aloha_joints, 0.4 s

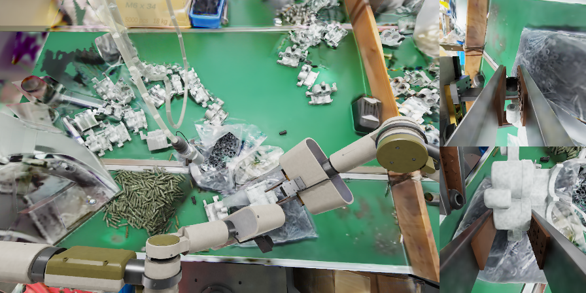R joints -14 53 -91 -68 -68 108, 423 -154 116, -27 50 -82, 88 47 0, 34. L joints 31 80 -101 -44 43 59, 367 -157 144, 16 -74 -66, -32 59 -74, 11. Camera 360 -31 672, 34 5 -94, 4 -100 -4
[0.549, 1.401, -1.764, -0.763, 0.757, 1.036, 0.13, -0.249, 0.920, -1.591, -1.193, -1.190, 1.884, 0.40]

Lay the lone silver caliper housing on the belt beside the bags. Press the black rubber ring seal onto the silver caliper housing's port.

[0.522, 1.382, -1.748, -0.813, 0.736, 1.067, 0.00, -0.249, 0.920, -1.590, -1.193, -1.190, 1.886, 0.00]
